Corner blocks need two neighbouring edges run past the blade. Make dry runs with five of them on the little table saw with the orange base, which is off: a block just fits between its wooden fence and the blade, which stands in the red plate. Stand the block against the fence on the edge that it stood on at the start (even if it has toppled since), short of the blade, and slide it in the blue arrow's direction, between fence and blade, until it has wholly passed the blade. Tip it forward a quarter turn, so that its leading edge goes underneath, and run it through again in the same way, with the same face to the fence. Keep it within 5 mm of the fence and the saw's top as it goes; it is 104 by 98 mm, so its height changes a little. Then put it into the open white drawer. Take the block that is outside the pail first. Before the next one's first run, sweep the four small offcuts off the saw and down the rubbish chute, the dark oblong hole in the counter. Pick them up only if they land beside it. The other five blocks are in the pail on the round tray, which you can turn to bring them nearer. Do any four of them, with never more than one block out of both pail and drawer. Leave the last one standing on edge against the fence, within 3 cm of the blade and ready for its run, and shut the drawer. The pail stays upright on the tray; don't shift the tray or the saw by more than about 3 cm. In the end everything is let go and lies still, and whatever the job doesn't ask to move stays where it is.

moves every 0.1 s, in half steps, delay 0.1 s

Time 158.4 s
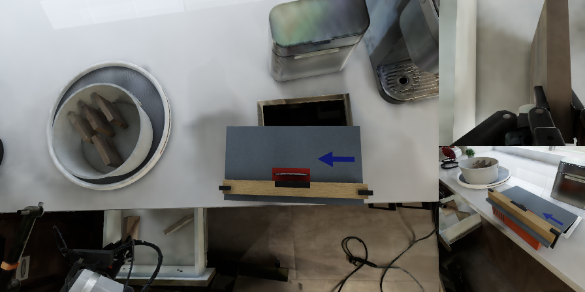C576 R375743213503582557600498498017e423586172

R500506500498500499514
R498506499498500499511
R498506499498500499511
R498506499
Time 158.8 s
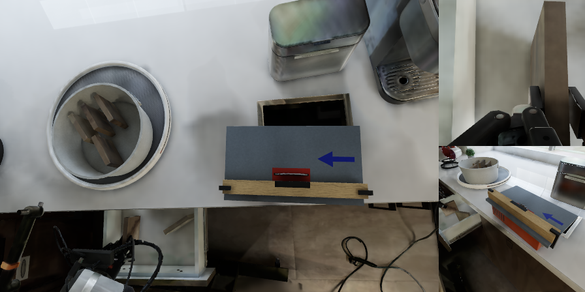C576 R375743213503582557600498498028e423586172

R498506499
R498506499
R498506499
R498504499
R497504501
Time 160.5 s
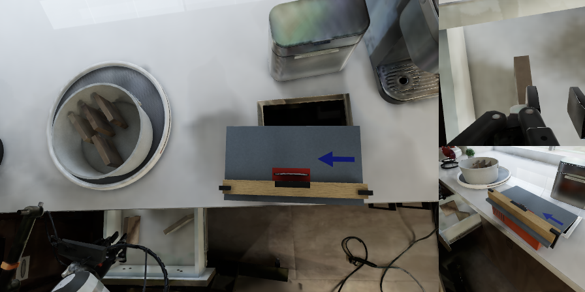C576 R381719219509586550597503478028e433577144

R558390528505544526500
R544408520502544527500
R530424516499542530500
R522436515497542529500
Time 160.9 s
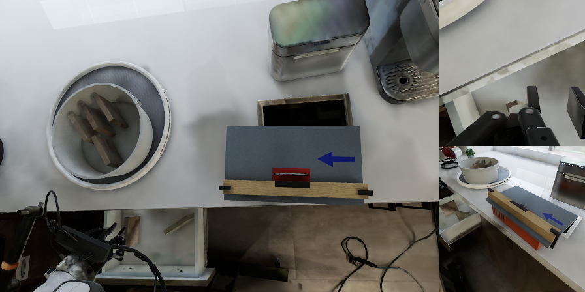C576 R386703226507587549588518456028e440576128

R517444516495542528500
R513448516495544528500
R510450519493544527500
R507450520493546527500
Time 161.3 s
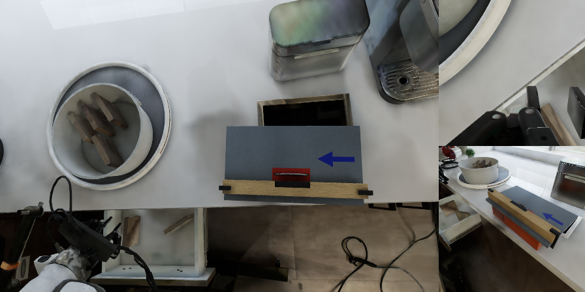C576 R387695231501589546572531439028e445576125

R506452522491548527500
R504454523490550526500
R502456522490550526500
R497460523488552523500
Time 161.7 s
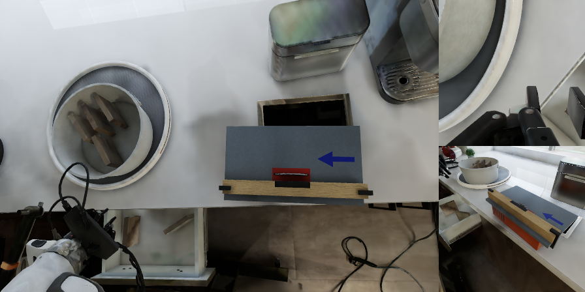C576 R387687237497590544552539424028e447576124

R497466525487554523500
R494470526485554522500
R492478529484554519500
R493484534482556519500
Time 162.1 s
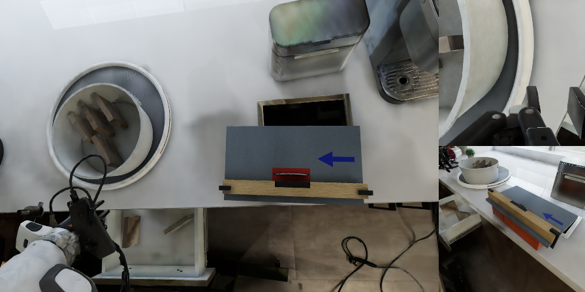C576 R386681242495591542529541414028e447576125

R492490536481556516506
R492492540479556515506
R492496542478556513508
R490498541478558511500
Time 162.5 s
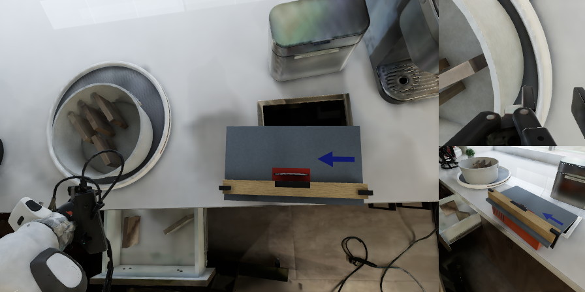C576 R385677250496593537499537407035e444575132

R487502542477558510505
R485506542475558507500
R483510543474556507505
R481512542473556504500
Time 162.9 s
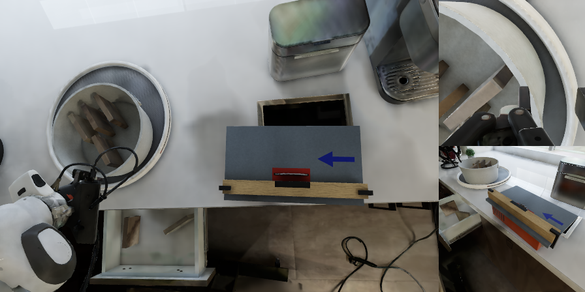C576 R385676256499595530475529408040e441575140

R480514544471556503506
R478514543471556503500
R478514545471556503507
R476514544471556503500
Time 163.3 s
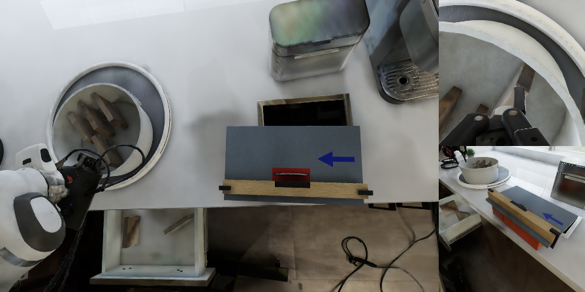C576 R384677265503598519447518417047e436577153

R477514540471552503506
R478512534473548504500
R479510526475540503500
R482506512482528501500
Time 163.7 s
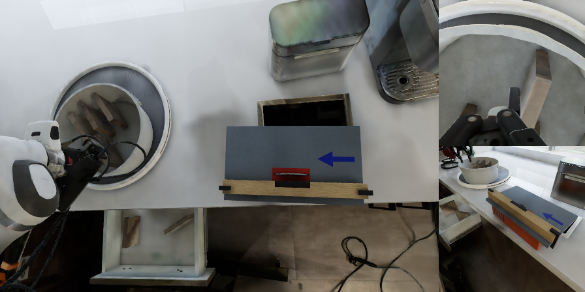C576 R382678273504600508429508430053e433580164

R483504506483524500500
R485502500485524500500
R487502499484524502500
R488502502484524502500
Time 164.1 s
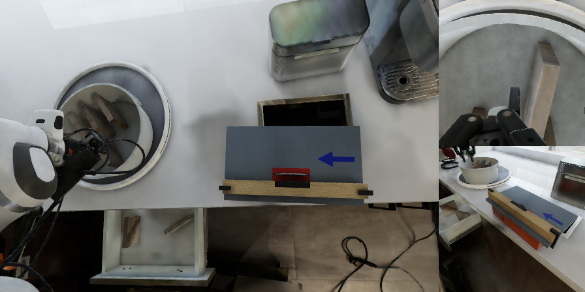C576 R381678276504600504423506436053e431583169

R488504502482524501500
R489504500483520500500
R490502494485516500500
R489502489489510500500
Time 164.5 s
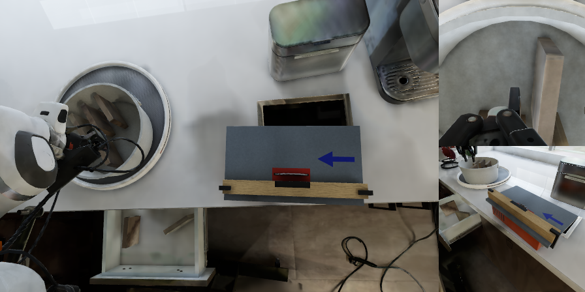C576 R381679279503600500418502443053e430584173

R490500483489508500500
R491500479489506500500
R491500479489506500500
R493500480492506499500
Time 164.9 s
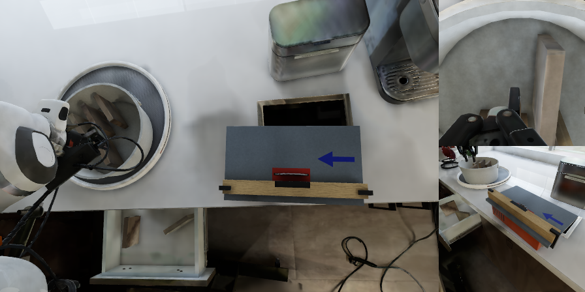C576 R381679279503600499417502444053e430585175

R493500484494504500500
R492500488
R492500493
R495500496
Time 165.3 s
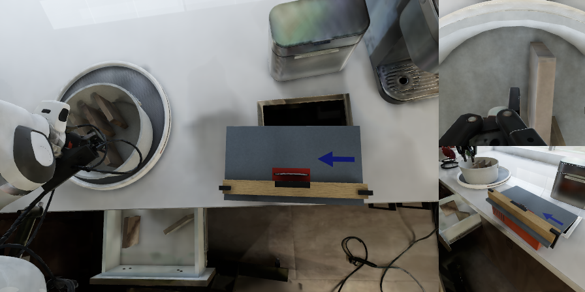C576 R380679277503600496416500446053e430585175

hold
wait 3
R502516501
R504534501
R504550501
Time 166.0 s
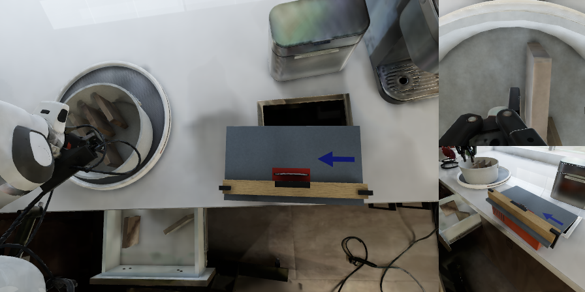C576 R379679277503600495416500446053e429586175

R503560503
R503562503
R505556504
R506540502
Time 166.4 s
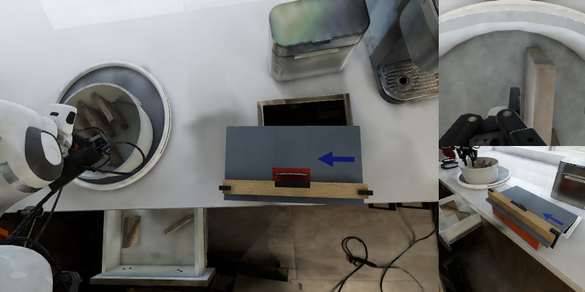C576 R379688277503600493416499446053e429587178

R507532503
R507526503506498500500
R507524503506498500500
R507526503506498500500
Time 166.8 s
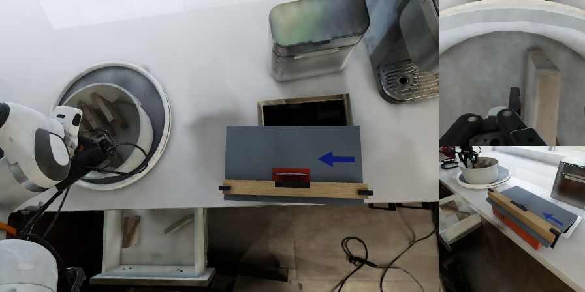C576 R379691277503600493416499446053e428588179

R507522503506498500500
R510522502506498500500
R510522502506498500500
R510520502507498499500
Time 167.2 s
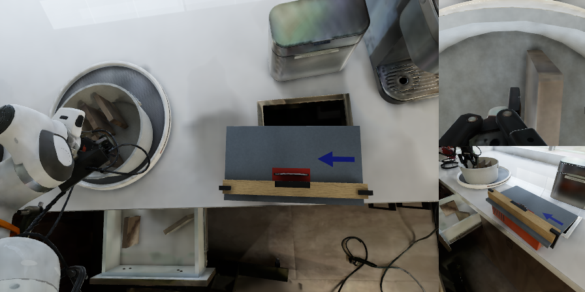C576 R379694277503600493416498446053e428589180

R510516502
R509510504505498498500
R509508504505498498500
R509506504507498499500
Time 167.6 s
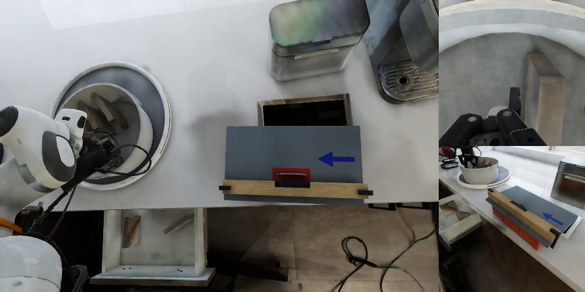C576 R379695277503600493416498446053e428589180

R509506504504498500460
R509504499504500500460
R507498499503500499460
R505496498503500499460
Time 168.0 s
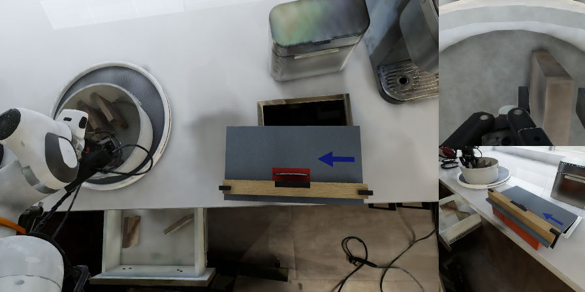C576 R379697278503600495416500445037e428589180

R504492495500500500468
R501492496500500500477
R501494496500500500483
R501496498500500500483
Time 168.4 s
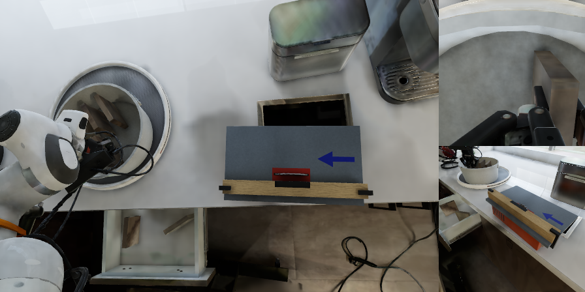C576 R380696277503600496416500445017e428588180

R501498498500500500483
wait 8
R500482500
R504464501
R511428500
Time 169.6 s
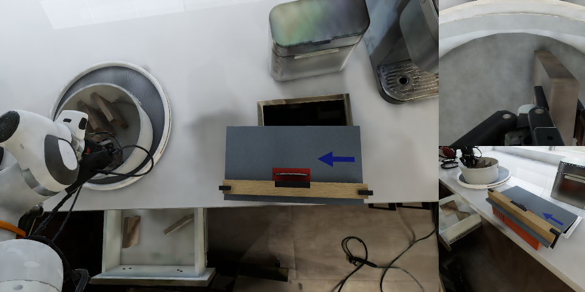C576 R380696277503600496416501445017e429588179

R518400499
R525374497
R528360494
R531366493
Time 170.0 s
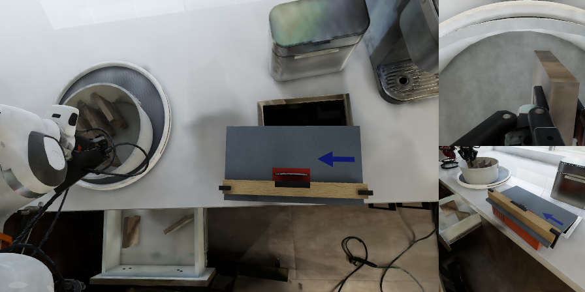C576 R383680277504600498416503447017e431585173

R533374494495496502490
R541402495494492504490
R549426496492490503490
R567458495492484503490
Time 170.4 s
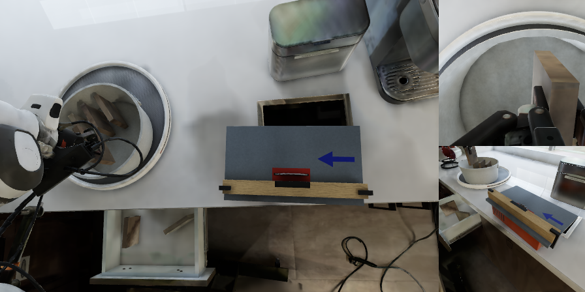C576 R390662276505600499416503446017e434582168

R579480495492482503490
R567492495494482504490
R572500488494482504490
R576502483494480504490
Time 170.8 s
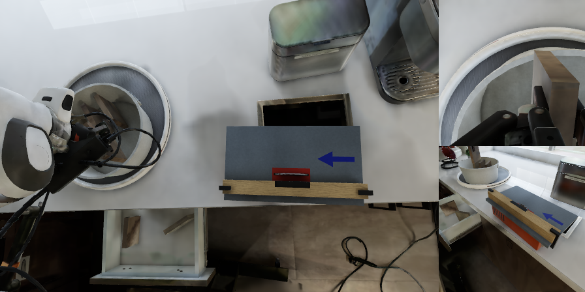C576 R401660277505600498419503442017e436580165

R583502482494480504490
R564500485496484505490
R566500486498482506490
R568500486499480504490
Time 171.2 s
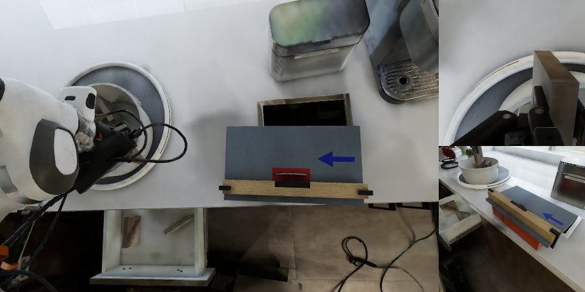C576 R413660276506600496423502437017e439579163

R578502488499478504490
R561502492500482504490
R567502495500482504490
R571502496500482504490
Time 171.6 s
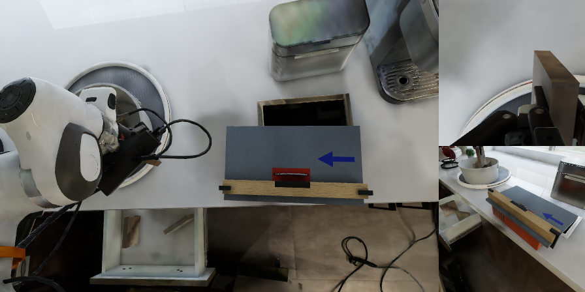C576 R426660274506600495428501431017e441578159

R581502496502480505490
R564502498503482503490
R568502497503482503490
R570502498501480503490
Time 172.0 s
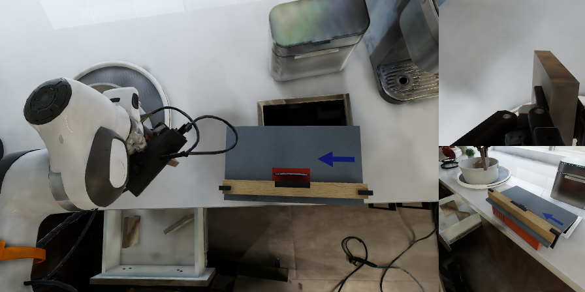C576 R438660273505600496432500426017e443578157

R581502498501478503490
R566502501501482503490
R571502501502482501490
R574502499502480501490
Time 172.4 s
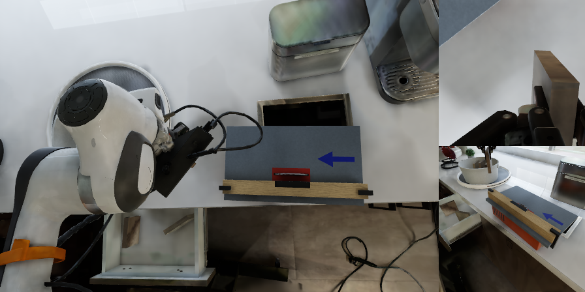C576 R449661272505600495437499422017e445577156

R584502499502478501490
R568502502502480501490
R573502501502480501490
R577502501503480499490
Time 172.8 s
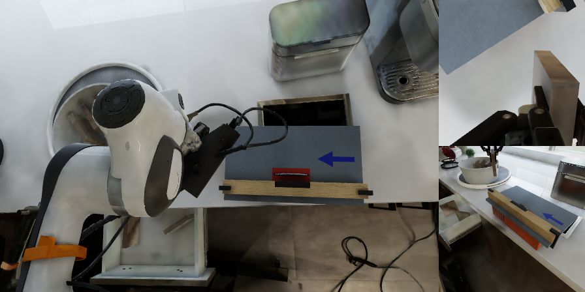C576 R461661271504600496443499418017e446577156

R585504502503478499490
R570504502503482499490
R572504503503480499490
R578506505503480499490
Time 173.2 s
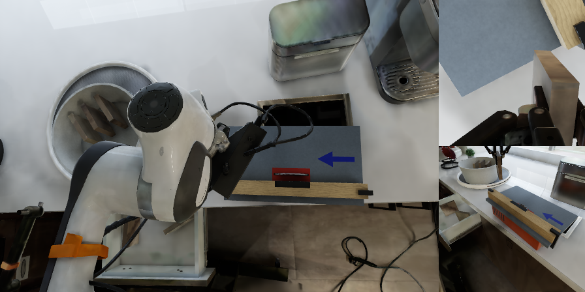C576 R472662270504600496448499414017e448577156

R588506505503478499490
R573506506502482501490
R577508507500482500490
R580510511500480500490
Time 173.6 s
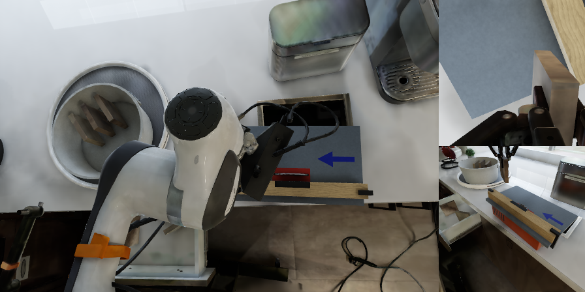C576 R484662268504600497454500411017e450577156

R589510514501478498490
R572508518501482498490
R578506521500482500490
R584504523500480500490
